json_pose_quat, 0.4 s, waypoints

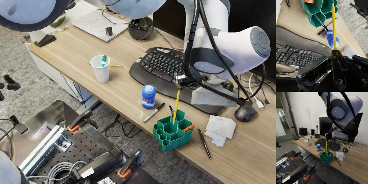R 580 -96 230, 7 56 -83, -79 53 29, 6. Camera 71 -407 817, 48 49 -73, 70 -71 -1
{"arm": {"position": [0.580, -0.096, 0.230], "rotation": [0.159, -0.416, 0.861, 0.247], "gripper": 0.006}}

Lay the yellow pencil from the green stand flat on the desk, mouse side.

{"arm": {"position": [0.586, -0.229, 0.201], "rotation": [0.028, -0.563, 0.823, 0.075], "gripper": 0.000}}
